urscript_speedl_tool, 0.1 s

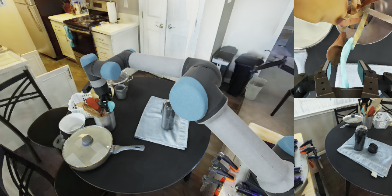R -223 591 641, 17 99 -3, 16 1 99, 44. Camera 826, -1 64 77, 100 1 0

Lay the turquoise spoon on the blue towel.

speedl(in_tool([0.000, 0.000, 0.000, -0.01, -0.06, -0.01]), a=5)
rq_move(245)
